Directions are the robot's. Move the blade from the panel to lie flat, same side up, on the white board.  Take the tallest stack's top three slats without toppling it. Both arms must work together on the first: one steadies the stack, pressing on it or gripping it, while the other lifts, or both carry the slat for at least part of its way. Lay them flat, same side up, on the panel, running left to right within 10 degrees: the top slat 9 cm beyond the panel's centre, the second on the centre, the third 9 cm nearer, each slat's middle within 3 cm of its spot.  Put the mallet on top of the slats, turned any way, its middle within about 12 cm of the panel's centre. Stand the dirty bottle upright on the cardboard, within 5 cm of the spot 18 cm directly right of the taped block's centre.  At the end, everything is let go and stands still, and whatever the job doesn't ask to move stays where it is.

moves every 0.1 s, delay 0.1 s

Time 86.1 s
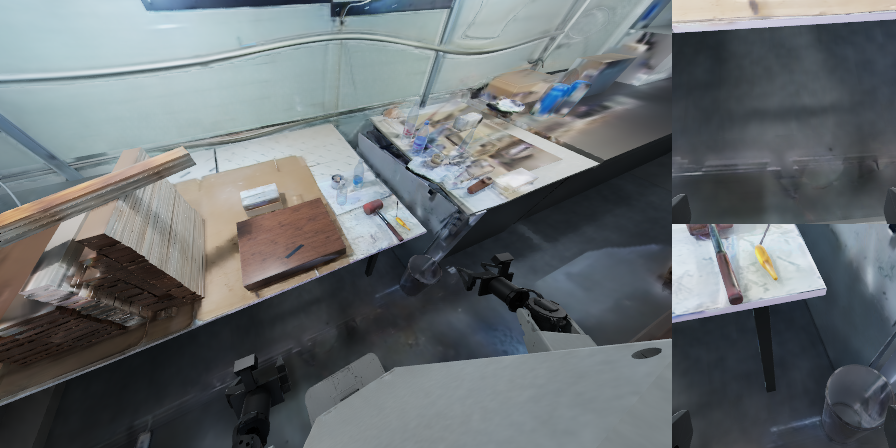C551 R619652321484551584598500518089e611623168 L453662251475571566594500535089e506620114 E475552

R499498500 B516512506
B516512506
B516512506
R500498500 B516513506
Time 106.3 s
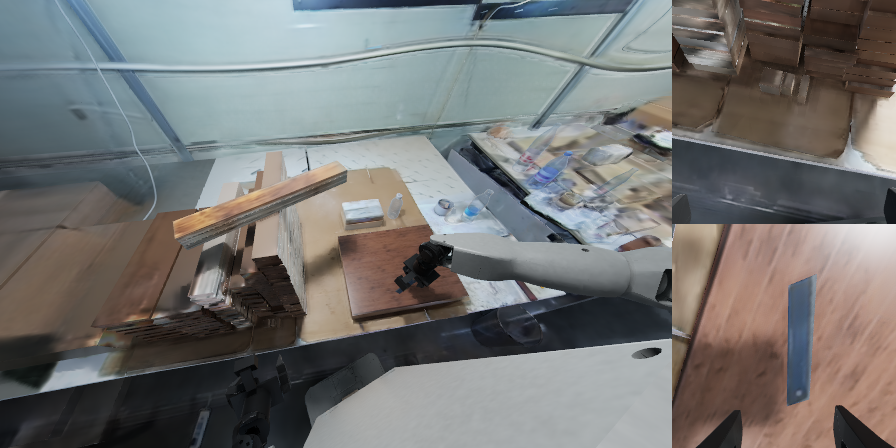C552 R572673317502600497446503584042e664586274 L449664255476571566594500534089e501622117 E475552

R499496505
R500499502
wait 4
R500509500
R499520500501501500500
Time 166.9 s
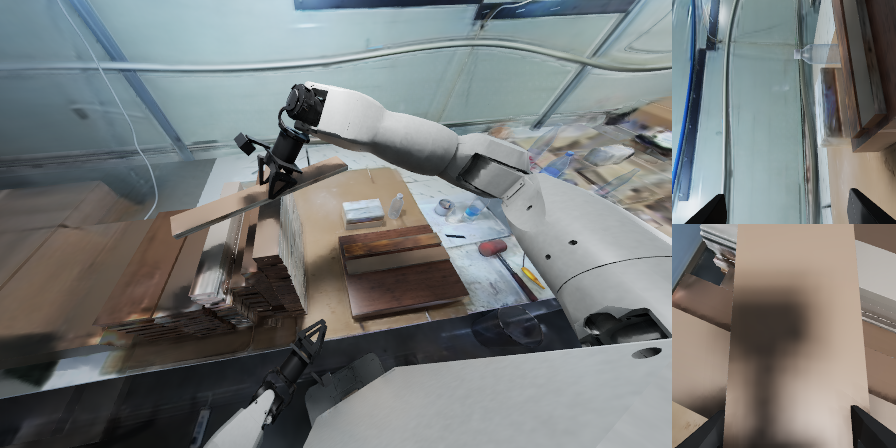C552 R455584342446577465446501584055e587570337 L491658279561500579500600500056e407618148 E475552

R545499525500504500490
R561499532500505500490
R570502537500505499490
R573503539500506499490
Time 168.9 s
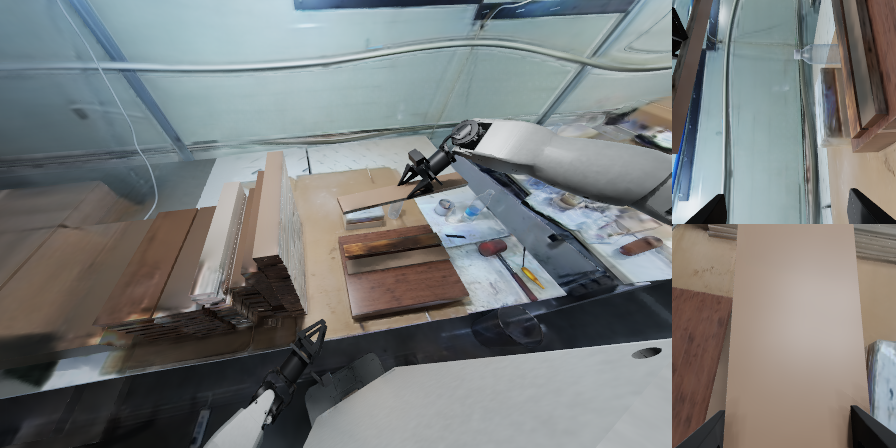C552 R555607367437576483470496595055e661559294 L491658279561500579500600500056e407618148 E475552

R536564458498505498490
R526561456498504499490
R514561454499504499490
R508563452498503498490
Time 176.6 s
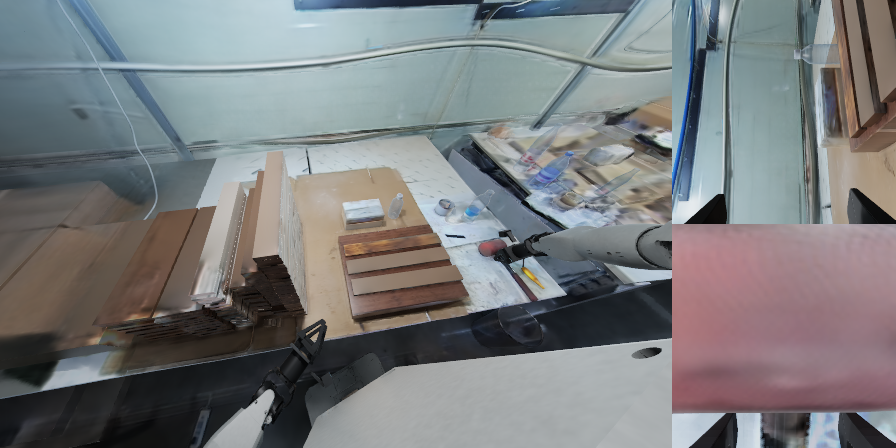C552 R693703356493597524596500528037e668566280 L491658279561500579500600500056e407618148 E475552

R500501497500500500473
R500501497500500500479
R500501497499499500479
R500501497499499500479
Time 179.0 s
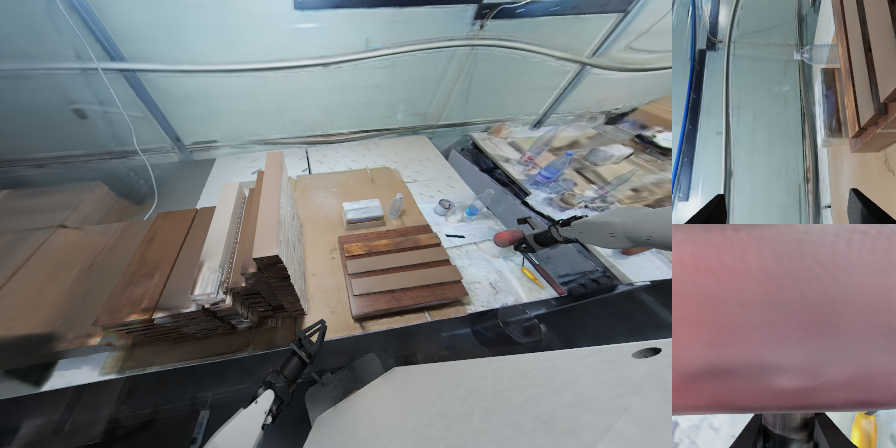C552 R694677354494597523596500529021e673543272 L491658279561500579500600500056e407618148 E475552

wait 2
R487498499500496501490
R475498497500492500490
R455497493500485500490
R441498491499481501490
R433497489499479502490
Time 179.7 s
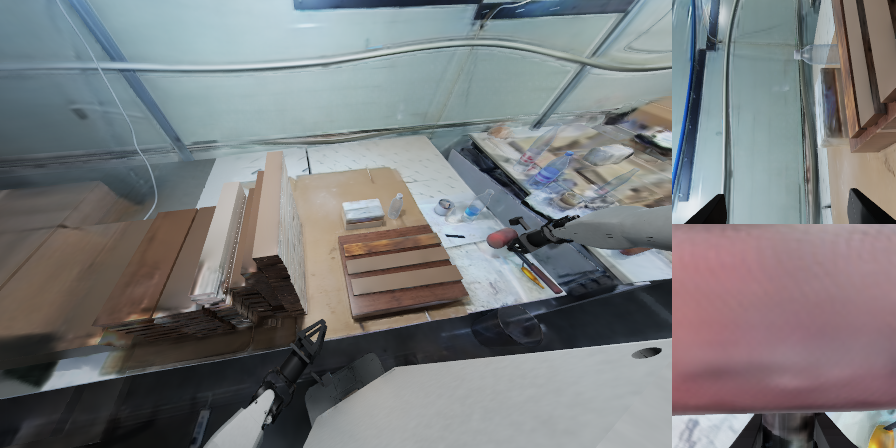C552 R683676353492597522591499541021e673541271 L491658279561500579500600500056e407618148 E475552

R433497489499479501490
R435497488499478500490
R436498488500479500490
R435499487500479500490
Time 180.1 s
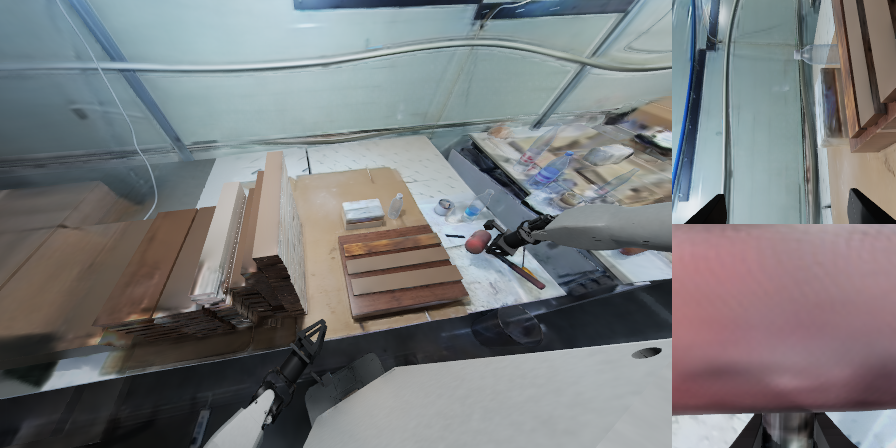C552 R657675350484597518575500566021e673538271 L491658279561500579500600500056e407618148 E475552

R434499486499479500490
R433499486498478500490
R431501486499478501490
R429502485499478501490
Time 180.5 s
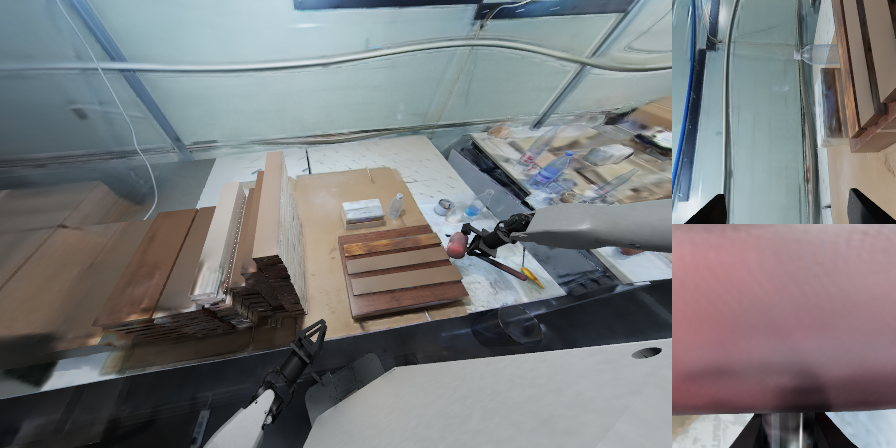C552 R637673347482597514556498583021e673539272 L491658279561500579500600500056e407618148 E475552

R428502483498478501490
R427501484498478501490
R427501486499478502490
R427500486499478502490
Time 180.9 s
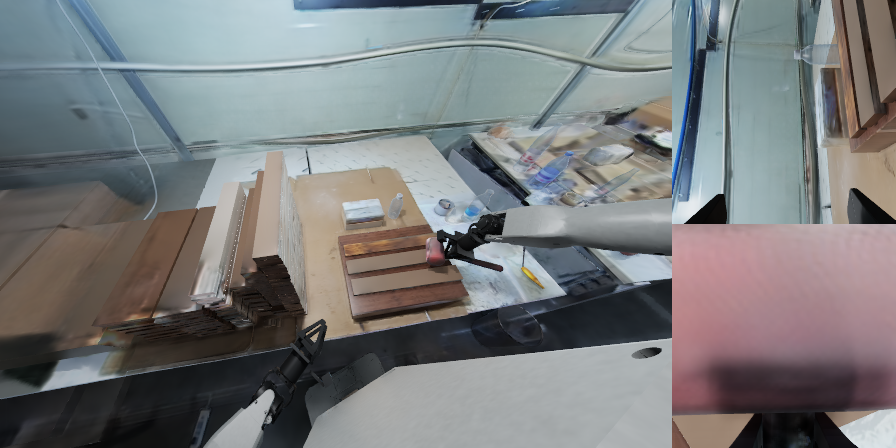C552 R613673343479598507529499596021e672545276 L491658279561500579500600500056e407618148 E475552

R426499486499478501490
R424498487500478501490
R423498487500478502490
R422497486499478503490
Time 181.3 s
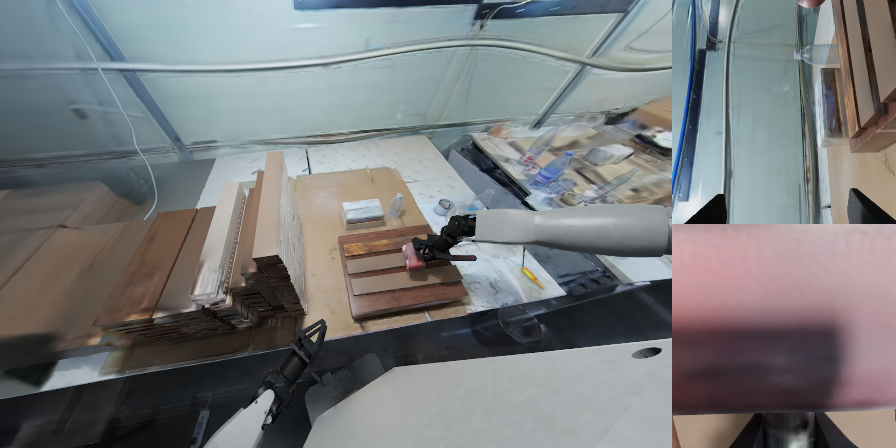C552 R586673339480598500496500600021e667559283 L491658279561500579500600500056e407618148 E475552

R422497486499478503490
R438509490500484503490e476551515
R454522493500489503490e478547509
R477529492500494501490e485536503
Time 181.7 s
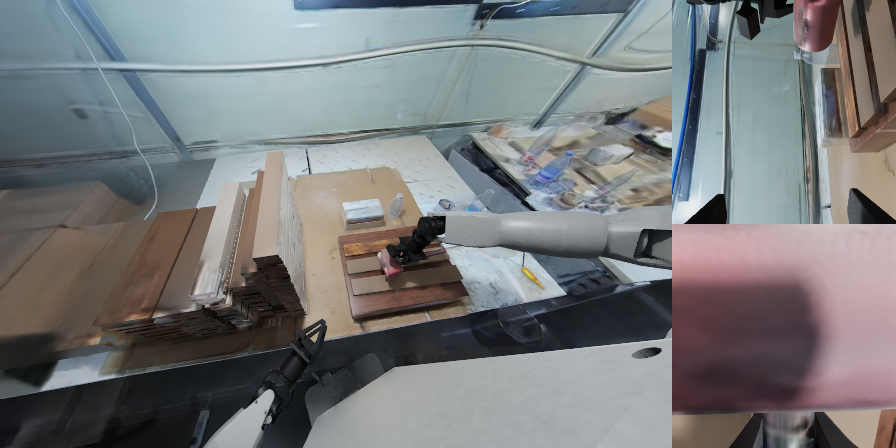C552 R562673338478597495472499596021e660575290 L491658279561500579500600500056e407618148 E475552

R492533487498498499490
R493521483496499500490
R493510491
R492503497
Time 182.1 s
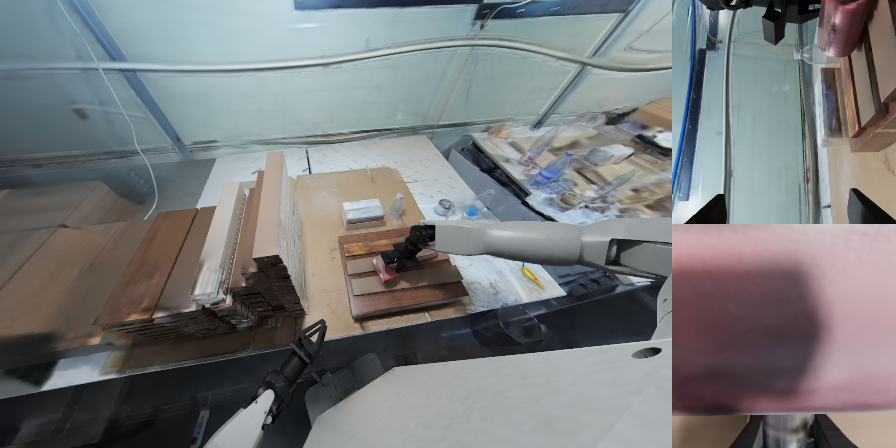C552 R561683335479598492470501595021e657583290 L491658279561500579500600500056e407618148 E475552

R492503496
R492503496
R492502496
R493502496
R493503496
R494502496
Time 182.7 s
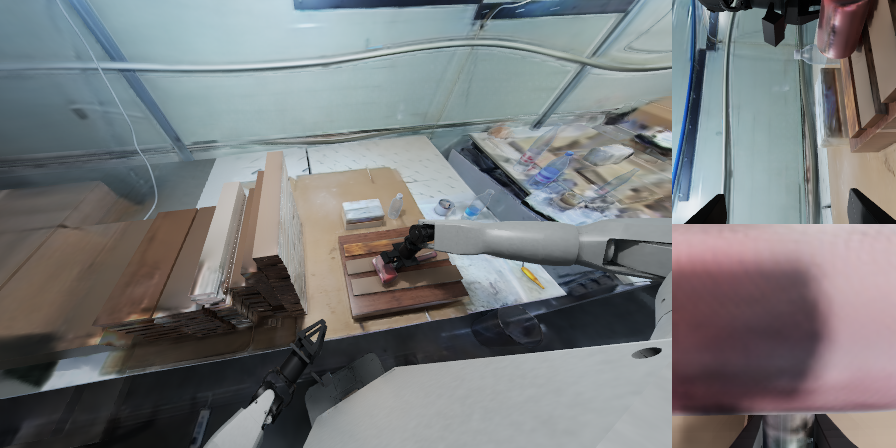C552 R561683336479597492470501595021e657583290 L491658279561500579500600500056e407618148 E475552

R495502495
R496502496
R498501497
R498501497
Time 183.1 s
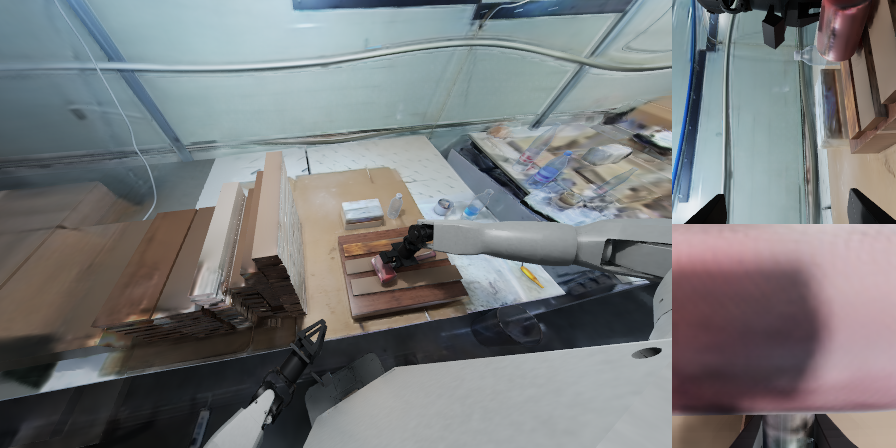C552 R560683336479597493469500595021e656584290 L491658279561500579500600500056e407618148 E475552

R498501497
R499500498
R499500498
R499500498
R499500498
R499500498
R499500498
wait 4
R499500499500500500535
R499500499500500500535
R499500498500500500531
R503498499499500499511
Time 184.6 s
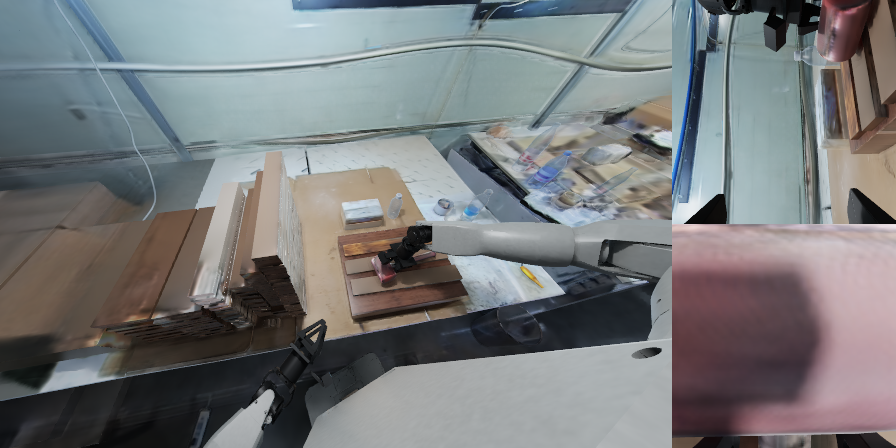C552 R558683336477597494469499595044e656585290 L491658279561500579500600500056e407618148 E475552

R504497501
R503497501
R503498501
R502498500
R504488501
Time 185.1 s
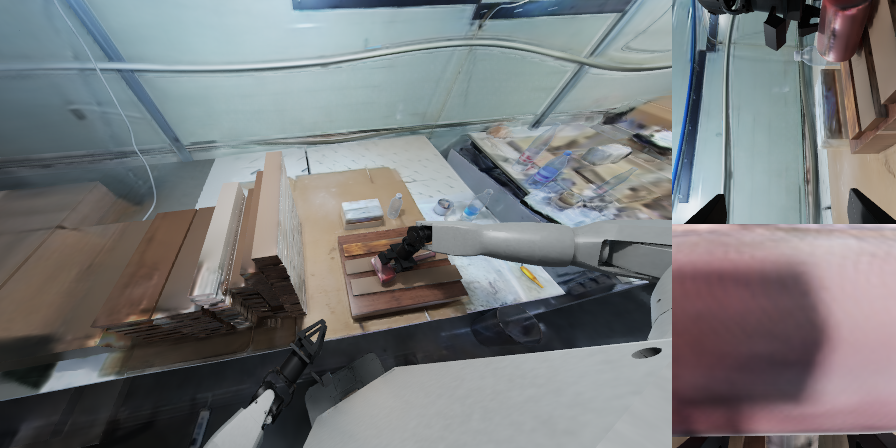C552 R558683335478597493469500595054e656584290 L491658279561500579500600500056e407618148 E475552

R505477502
R512460504
R517448508
R530451508
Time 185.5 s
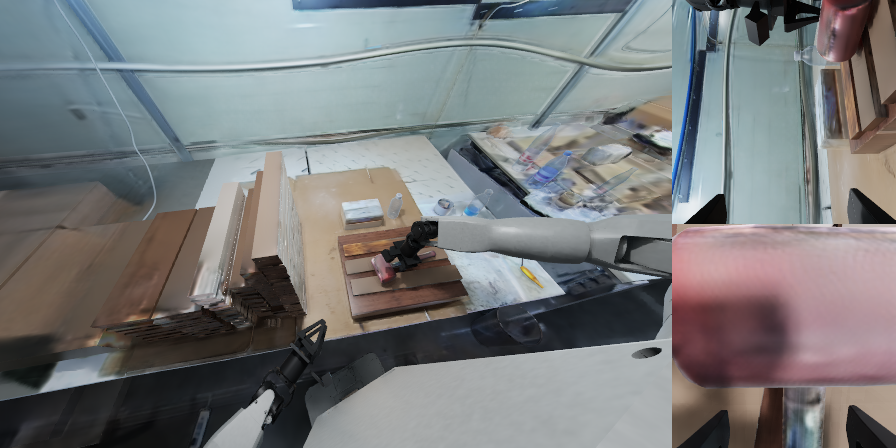C552 R560677334478597491468502595054e658580290 L491658279561500579500600500056e407618148 E475552

R526471506502501499500
R531478503501502499500
R519486500
R530485498
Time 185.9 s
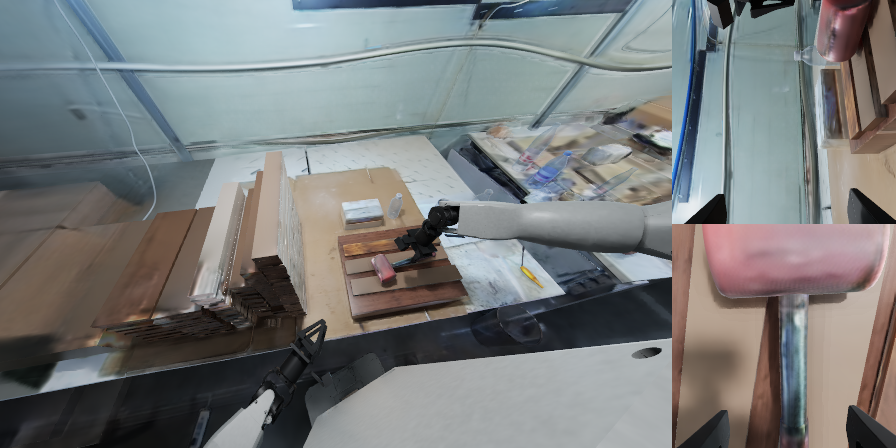C552 R570661337477597493470500595054e665564286 L491658279561500579500600500056e407618148 E475552

R530489501500501499500
R540486500500502499500
R533489500
R541487499500502499500
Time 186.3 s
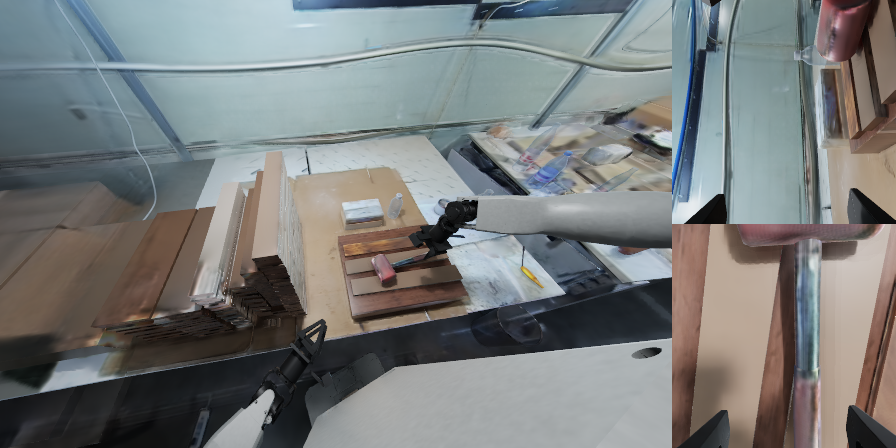C552 R581657337477597494471499596054e669552282 L491658279561500579500600500056e407618148 E475552

R532488500
R541486500500503499500
R532488501
R543485500
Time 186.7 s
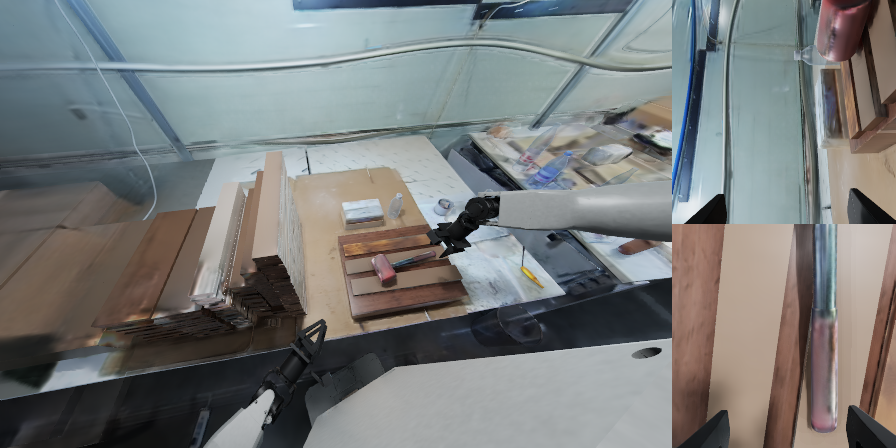C552 R593652336477597494473499596054e671540276 L491658279561500579500600500056e407618148 E475552

R533488502
R546484501500503499500e499459486
R553481502500504499500e497455484
R564479499499503499500
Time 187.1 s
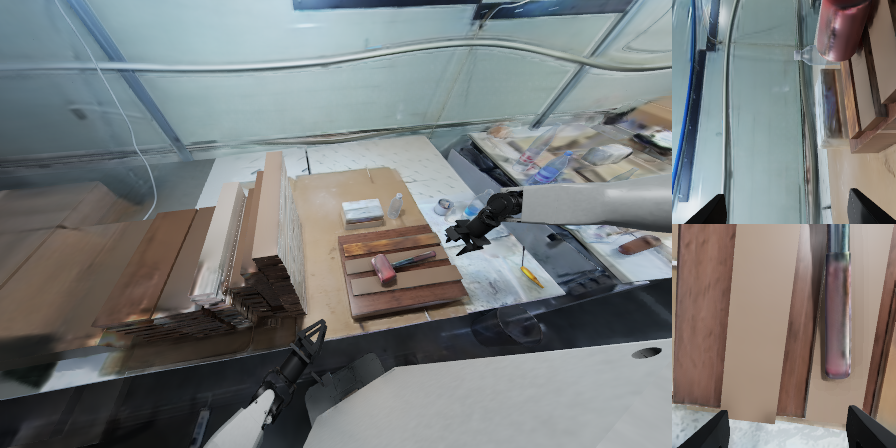C552 R606647336476597494474499597054e672528271 L491658279561500579500600500056e407618148 E475552

R555481503501503497500
R535487503501502498500
R512494500
R503497501
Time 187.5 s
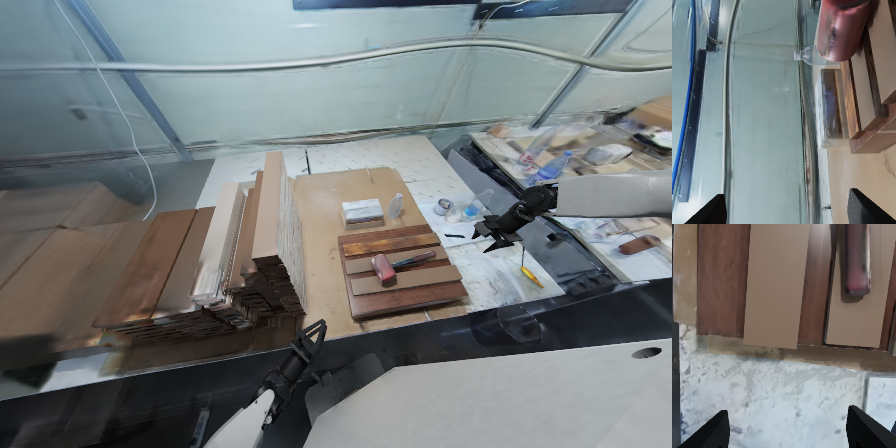C552 R624642336479598495477500597054e670516266 L491658279561500579500600500056e407618148 E475552

R501498501
R500498502
R500498502
R500498502
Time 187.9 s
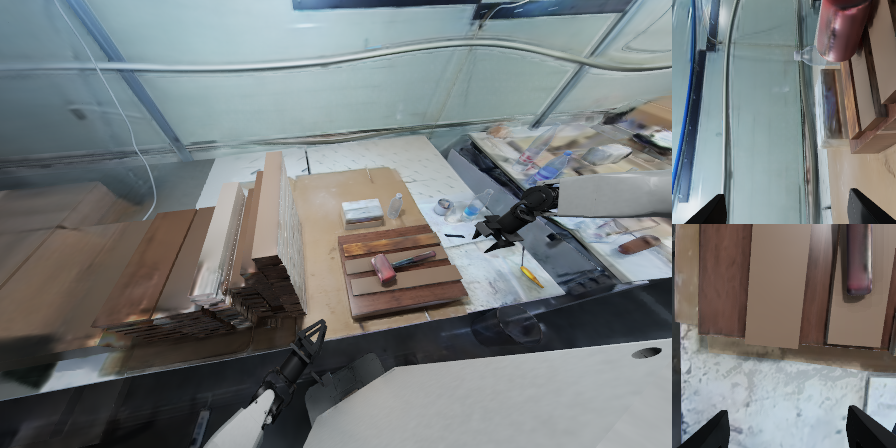C552 R625642336478597494476500597054e670516265 L491658279561500579500600500056e407618148 E475552

hold
hold
hold
hold
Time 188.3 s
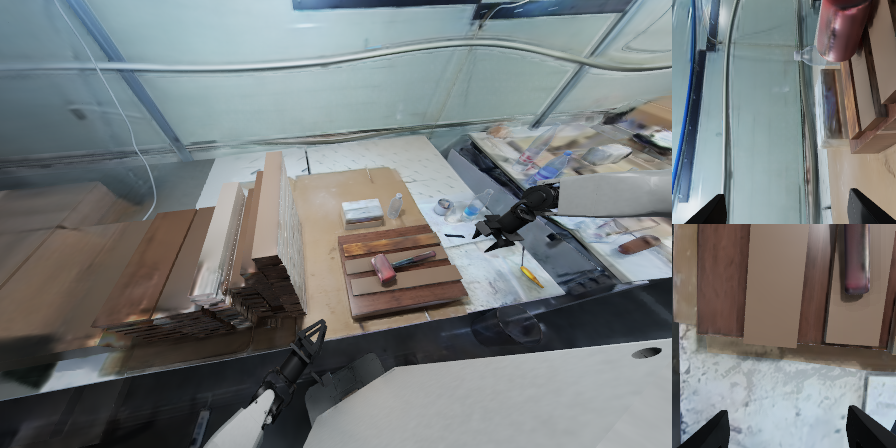C552 R625642336478597495477500597054e670516265 L491658279561500579500600500056e407618148 E475552

hold
hold
hold
hold
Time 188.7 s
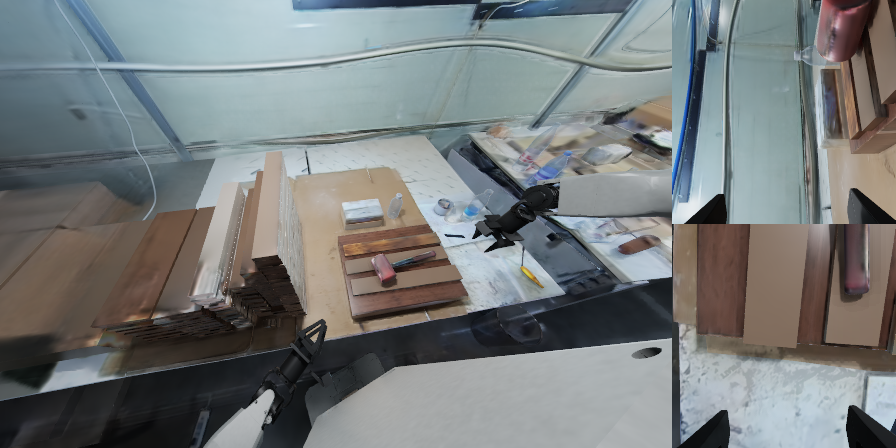C552 R625642336478597495477500597054e670516265 L491658279561500579500600500056e407618148 E475552

done
